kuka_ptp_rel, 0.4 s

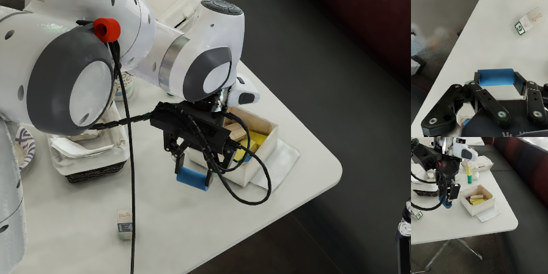R joints -17 18 -21 -125 6 125 -8, 376 -292 101, -24 16 -96, 56 83 0, 60. Camera -386 -210 1163, 62 -8 -78, -13 -99 0

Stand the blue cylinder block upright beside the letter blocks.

PTP_REL {A1 0.23, A2 -0.41, A3 0.31, A4 -7.35, A5 -0.98, A6 7.33, A7 -2.79}
GRIP(20.1)
